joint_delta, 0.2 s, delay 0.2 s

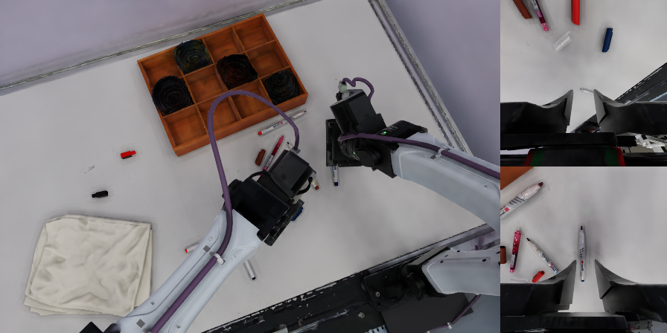R joints 9 91 47 -24 10 25, 304 -269 28, 39 -11 -92, -29 -96 -1, 39. L joints -58 117 95 -57 0 1, 216 -35 81, 10 -16 -98, -86 -52 0, 42. Camera 152 4 755, 26 -9 -96, -34 -94 0

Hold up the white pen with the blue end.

R505513483525502506498 L500500500500500500499
